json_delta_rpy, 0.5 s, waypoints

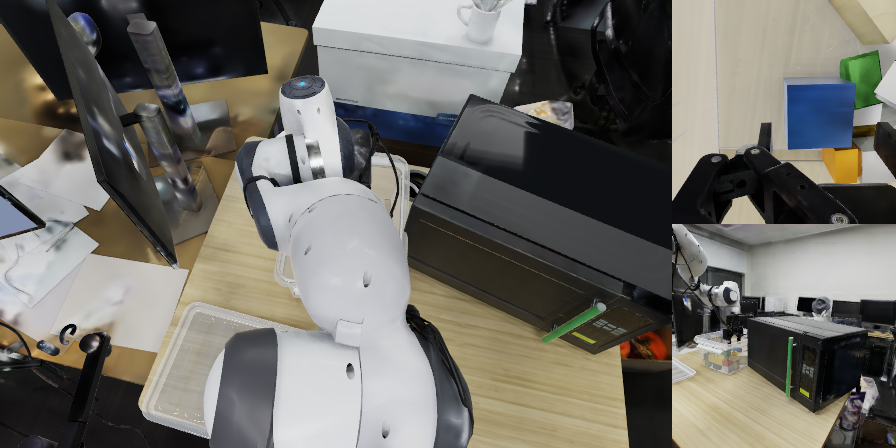R 700 161 76, -2 -11 -99, -98 -21 4, 75. Camera 244 18 889, 46 13 -88, 27 -96 0

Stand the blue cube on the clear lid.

{"arm": {"position": {"x": -3.6, "y": -3.4, "z": -29.1}, "rotation": {"roll": 0.3, "pitch": -0.5, "yaw": 0.0}, "grip": 0.86}}
